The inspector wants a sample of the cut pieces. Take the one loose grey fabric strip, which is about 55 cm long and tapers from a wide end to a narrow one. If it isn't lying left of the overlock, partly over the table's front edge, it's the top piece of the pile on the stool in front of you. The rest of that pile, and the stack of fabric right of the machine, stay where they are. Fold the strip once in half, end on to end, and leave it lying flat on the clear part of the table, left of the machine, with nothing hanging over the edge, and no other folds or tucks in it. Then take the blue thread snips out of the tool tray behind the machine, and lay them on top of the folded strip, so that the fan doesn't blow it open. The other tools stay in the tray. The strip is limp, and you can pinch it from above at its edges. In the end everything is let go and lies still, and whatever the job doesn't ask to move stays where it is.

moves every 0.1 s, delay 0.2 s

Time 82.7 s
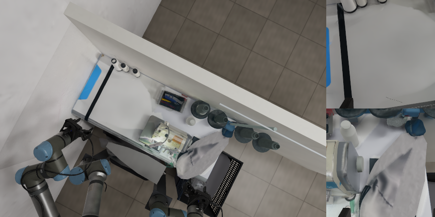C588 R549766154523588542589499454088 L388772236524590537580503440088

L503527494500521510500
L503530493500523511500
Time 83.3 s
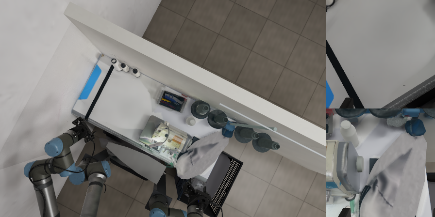C588 R549766154523588542589499454088 L389787232520594528548516414088

L502537487499531512500
L502538486498533512500
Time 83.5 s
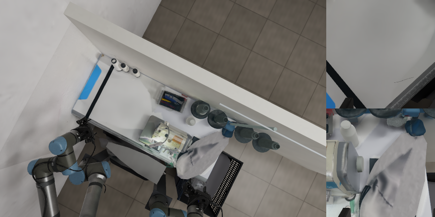C588 R549766154523588542589499454088 L390793230518595525530518406088

L502538484498534512500
L502538484498535512500
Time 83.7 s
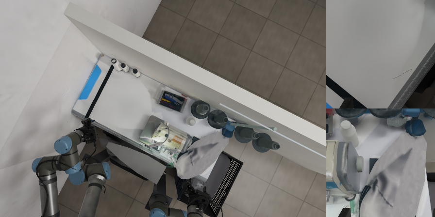C588 R549766154523588542589499454088 L390800228515597521510519402088

L501538482498536511500
L500538481497536510500
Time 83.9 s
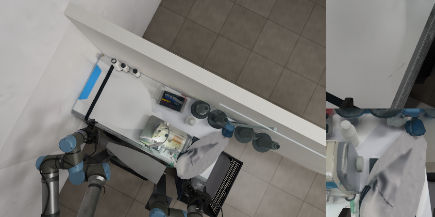C588 R549766154523588542589499454088 L391807225512598516487518402088

L500538480497537510500
L499537480496537510500
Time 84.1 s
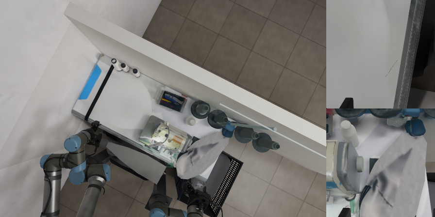C588 R549766154523588542589499454088 L391814222509599513464515408088

L499536479496537510500
L498535478495537510500
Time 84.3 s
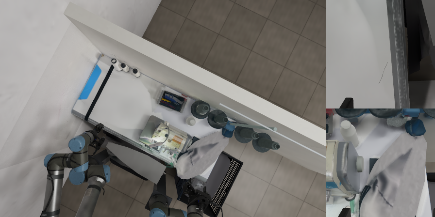C588 R549766154523588542589499454088 L391820218505599509443510418088

L497534477495537509500
L496533477494536509500
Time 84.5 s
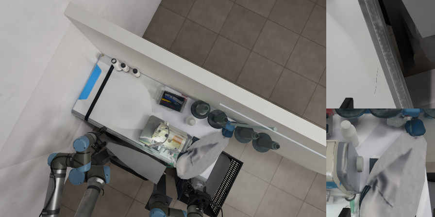C588 R549766154523588542589499454088 L390827214500600506426504433088

L495531477494535508500
L495530478494534508500
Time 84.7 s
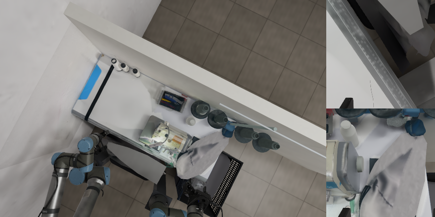C588 R549766154523588542589499454088 L390833210495600503412497452088

L494528478494534507500
L494527478494532507500
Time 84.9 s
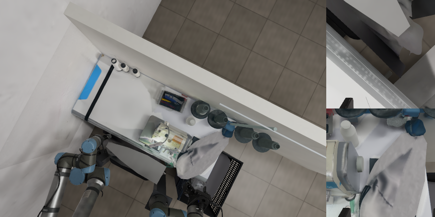C588 R549766154523588542589499454088 L389838206491600500404491473088

L494524479493531506500
L494523480493529506500
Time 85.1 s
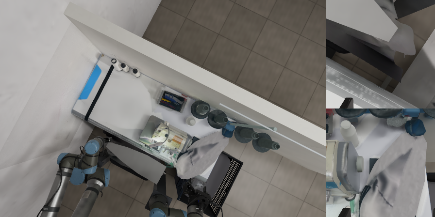C588 R549766154523588542589499454088 L388843202486599499401486494088

L494520481493528505500
L493519481494526505500
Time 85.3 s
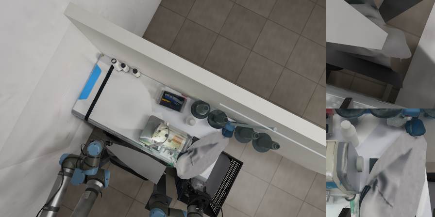C588 R549766154523588542589499454088 L386848198482598498402482513088

L493517483494524504500
L493515485495521504500
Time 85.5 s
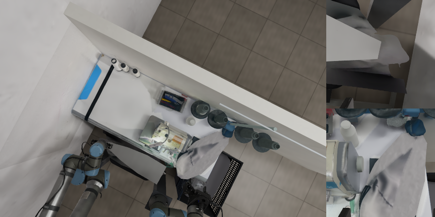C588 R549766154523588542589499454088 L385851194478598497407480531088

L494513487495519504500
L495511488495516504500
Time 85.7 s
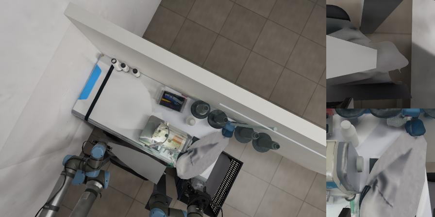C588 R549766154523588542589499454088 L384854191475597497413479545088

L496509490496514503500
L497507492497511502500
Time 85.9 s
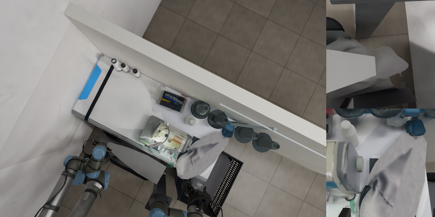C588 R549766154523588542589499454088 L383856189473596497419479555088

L497505494498508501500
L498503497498505501500
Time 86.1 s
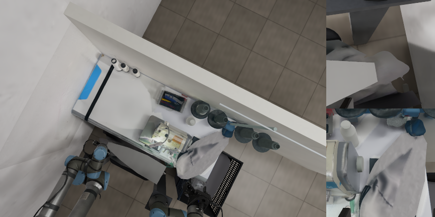C588 R549766154523588542589499454088 L382858187471596497424479562088

L499502499
hold
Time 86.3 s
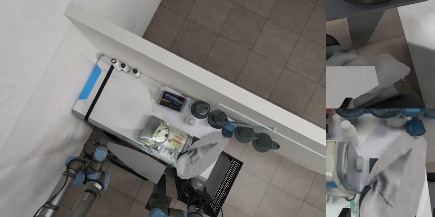C588 R549766154523588542589499454088 L382859186470595497428479566088

hold
hold
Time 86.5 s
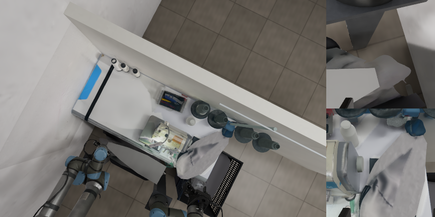C588 R549766154523588542589499454088 L381859186469595497429479567088

hold
L501503502500499500500
L502511505500497500500
L504524508500494499500
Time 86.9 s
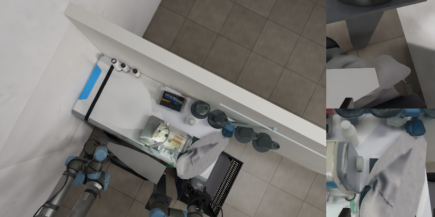C588 R549766154523588542589499454088 L381859186469595497429479567088

L505536508500491499500
L505544506500489500500
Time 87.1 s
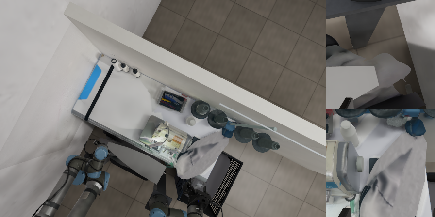C588 R549766154523588542589499454088 L382861188470595496427479565088

L504548502500488500500
L503547497499488500500
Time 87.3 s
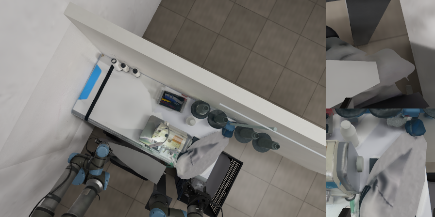C588 R549766154523588542589499454088 L383868189471595495423480561088

L502542494499489500500
L501533493499491501500
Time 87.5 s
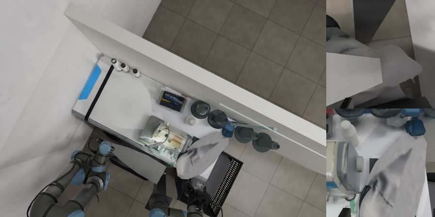C588 R549766154523588542589499454088 L384877190471595493419479555088

L500522493500494500500
L500510496
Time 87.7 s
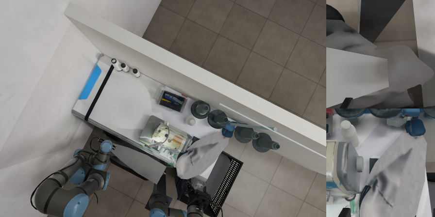C588 R549766154523588542589499454088 L384884189471595490415480549088

L500502498
hold
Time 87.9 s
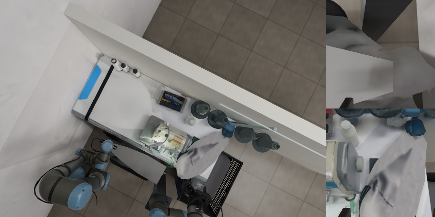C588 R549766154523588542589499454088 L384888188471595489414479546088

hold
hold
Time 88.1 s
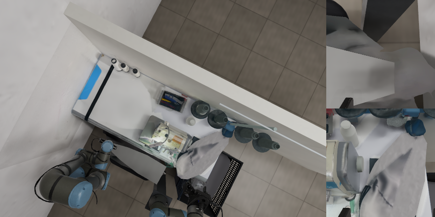C588 R549766154523588542589499454088 L384888188472595489414480546088

hold
L498505498500500500460
L496510497500500500460
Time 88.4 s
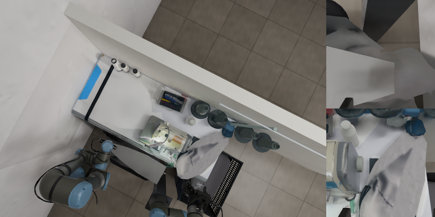C588 R549766154523588542589499454088 L384888188472595489414480546088

L494514495500500500460
L493514494500500501463
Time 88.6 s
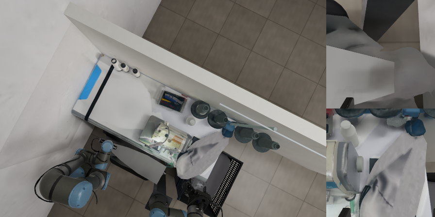C588 R549766154523588542589499454088 L384889188472595489414480546078

L493514494500500501479
L493514494499500500485
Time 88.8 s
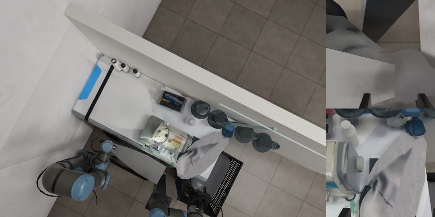C588 R549766154523588542589499454088 L383891187472595490414480546050

L494513495
L495513496
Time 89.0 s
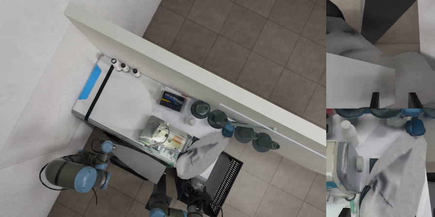C588 R549766154523588542589499454088 L382894186471595490414479546033

L497511497
L497509498
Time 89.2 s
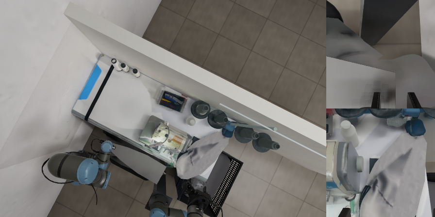C588 R549766154523588542589499454088 L381896185472595489414480546032

L498506498
L498505498
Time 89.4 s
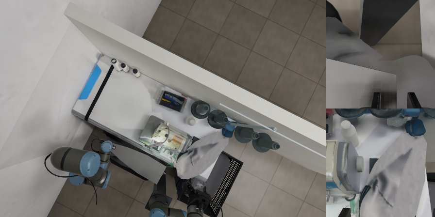C588 R549766154523588542589499454088 L380898185472595489414480546032

L498503498500500501468
L498501498500500501468
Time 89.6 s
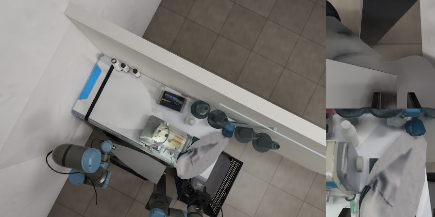C588 R549766154523588542589499454088 L380899185472595489414480546032

L499500498500500501470
L500500498499500500486
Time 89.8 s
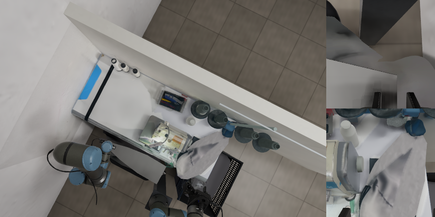C588 R549766154523588542589499454088 L380899185472595490414479546022

L500500499500500500492
L500500500500500500492
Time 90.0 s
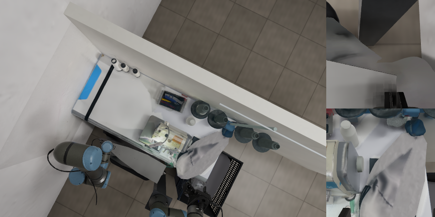C588 R549766154523588542589499454088 L380899185471595489414479546009

L500486501500500500492
L500472499
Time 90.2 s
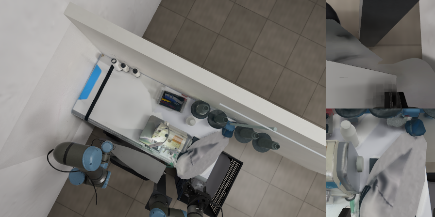C588 R549766154523588542589499454088 L380899185471595489414479546009

L503452501
L506444499
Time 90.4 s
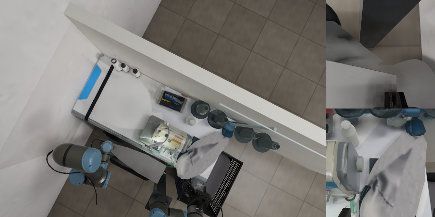C588 R549766154523588542589499454088 L380897184471595489414479546009

L510437499
L511437498
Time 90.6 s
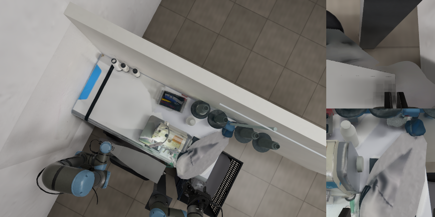C588 R549766154523588542589499454088 L380888184471595488414480546009

L512437497
L513438497
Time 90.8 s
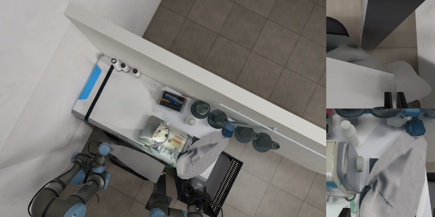C588 R549766154523588542589499454088 L381880184471595488414479546009

L513438496
L513438496
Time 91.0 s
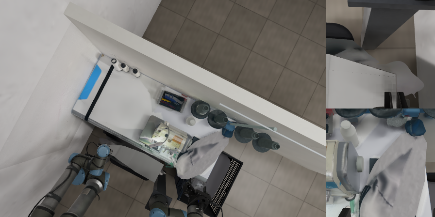C588 R549766154523588542589499454088 L383869183471595488414479546009

L512437496500502499492
L512438496500504498492
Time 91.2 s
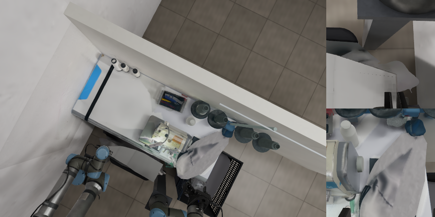C588 R549766154523588542589499454088 L386855182471595488414479546009

L512438496498511497492
L512438496497517496492
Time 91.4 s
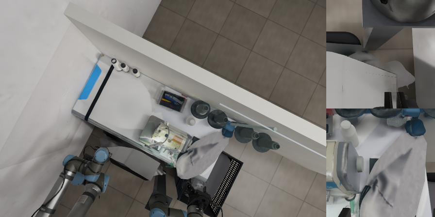C588 R549766154523588542589499454088 L388844181472595489414480547009

L511438497496521495492
L510438497496521494492
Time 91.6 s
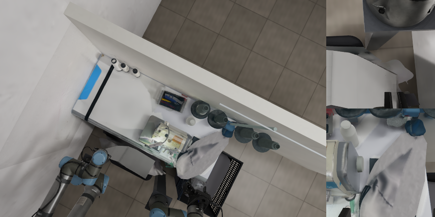C588 R549766154523588542589499454088 L390835180472596489416481550009

L510439498495520494492
L510440500495520495492
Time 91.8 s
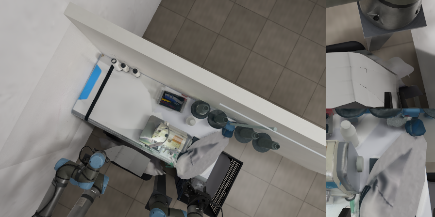C588 R549766154523588542589499454088 L392822180474596490425486564009

L507453503497521497492
L504465505499521498492
